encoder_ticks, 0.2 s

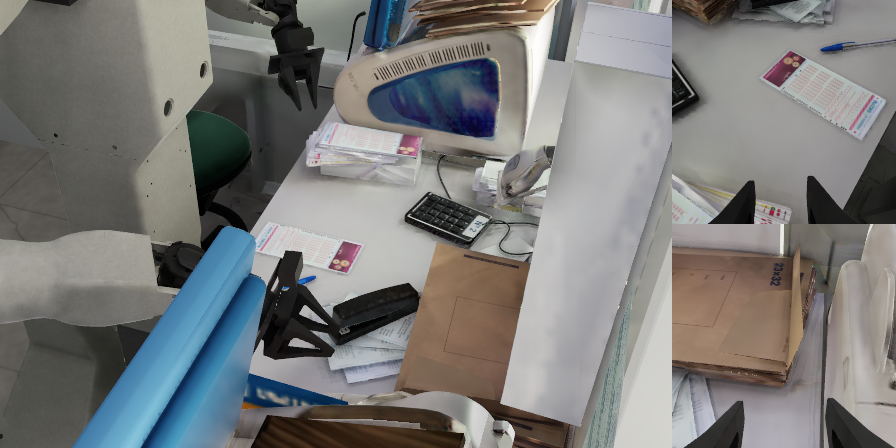R joints 24 -53 17 123 -45 -7 -28, 458 -279 160, 92 11 -37, 13 -99 3, 43. L joints -58 28 23 -136 7 14 50, 239 247 176, 48 -67 -57, -82 -58 -2, 27. Camera 705 -997 989, -24 73 -64, 95 31 0
2323,1441,2243,3443,1533,1966,1727,43,1385,2364,2306,505,2125,2207,2614,27

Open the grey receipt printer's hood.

2337,1459,2188,3402,1524,2014,1730,43,1385,2364,2306,505,2125,2207,2614,27
